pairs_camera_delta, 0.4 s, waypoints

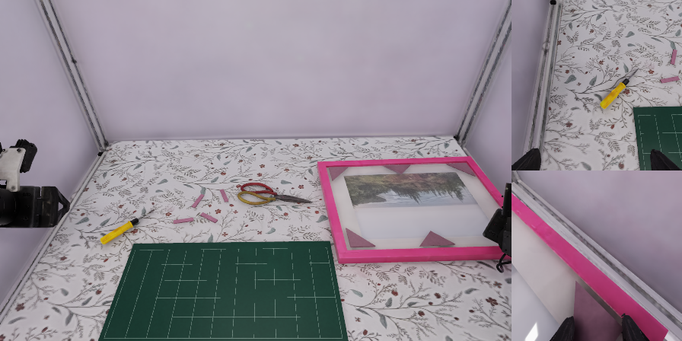R 564 129 729, 61 4 79, 71 42 -57, 35. L -389 66 620, 7 10 99, 100 -1 -7, 84. Camera 635, -5 -77 -64

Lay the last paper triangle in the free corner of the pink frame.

R: position x=+0 y=+7 z=+6 rotation rx=-0.5 ry=+0.0 rz=+0.8 grip=+13 | L: position x=+0 y=+0 z=+0 rotation rx=+0.1 ry=+0.0 rz=-0.1 grip=+1
